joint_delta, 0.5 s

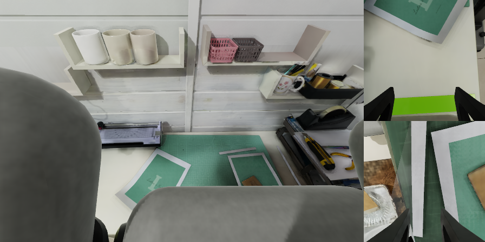R joints -22 95 -87 -137 -9 41 -14, 161 -280 54, 0 -1 -100, 99 -14 0, 29. L joints -55 99 -74 -85 29 -42 -72, 298 428 270, -2 -54 -84, -100 2 1, 60. Torso joints 702. Base. Camera 62 60 656, 70 -1 -71, -1 -100 0

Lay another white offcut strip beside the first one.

R515476500503506518515501 L500500500500500500500501 B500500500
